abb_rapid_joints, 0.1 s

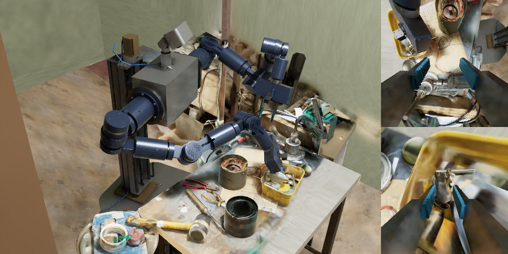R joints 163 -124 31 34 32 -72 -139, 631 38 47, 44 25 -86, 36 -93 -9, 28. L joints -159 -99 127 -84 -64 120 26, 497 138 240, -6 -34 -94, -99 17 0, 51. Torso joints 448. Base. Head 5 58. Camera 941 -1459 1295, -38 73 -56, 89 46 0
T_ROB_R: MoveAbsJ [162.6,-123.6,30.9,33.6,32.4,-71.8,-138.6], vmax, fine, tool0;
T_ROB_R: g_MoveTo 28.1;
T_ROB_L: MoveAbsJ [-159.4,-98.7,127.1,-84.3,-64.2,120.1,26.4], vmax, fine, tool0;
T_ROB_L: g_MoveTo 50.8;
Set_torso [447.7];
Set_base [0.0,0.0,0.0];
Set_head [4.9,58.0];

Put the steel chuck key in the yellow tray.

T_ROB_R: MoveAbsJ [162.8,-123.9,30.8,33.5,32.4,-71.7,-138.7], vmax, fine, tool0;
T_ROB_R: g_MoveTo 25.9;
T_ROB_L: g_MoveTo 50.7;
